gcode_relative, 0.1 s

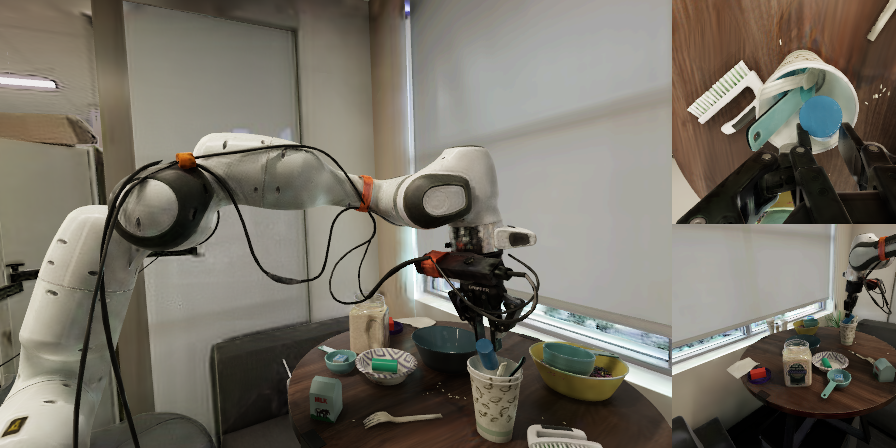R 665 -172 166, 13 -2 -99, -11 99 -4, 28. Camera 167 -568 416, 45 89 -5, 89 -45 -4

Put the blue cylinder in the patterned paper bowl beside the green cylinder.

G91 G1 X-0.5 Y3.3 Z6.8 A-0.5 B0.0 C0.8 S0.0
